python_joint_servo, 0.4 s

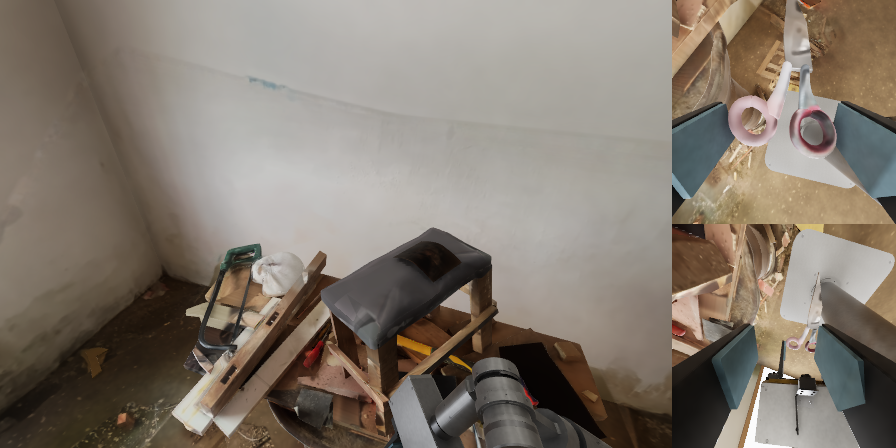R joints 126 -94 29 106 39 -106 -24, 275 -108 160, 0 30 -95, -98 -21 -7, 44. L joints -79 -101 161 -101 9 76 11, 223 -13 62, 12 -52 -85, -98 -22 0, 73. Torso joints 238. Base. Camera 64 2 793, 82 -1 -57, 0 -100 1
right.servo_j([2.193, -1.641, 0.510, 1.858, 0.679, -1.858, -0.411])
right.gripper.move(0.044)
left.servo_j([-1.375, -1.771, 2.815, -1.763, 0.158, 1.326, 0.184])
left.gripper.move(0.073)
torso.move(0.238)
base.move(0.000, 0.000, 0.000)

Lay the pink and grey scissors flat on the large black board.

right.servo_j([2.131, -1.661, 0.397, 1.839, 0.670, -1.821, -0.301])
right.gripper.move(0.045)
left.gripper.move(0.055)
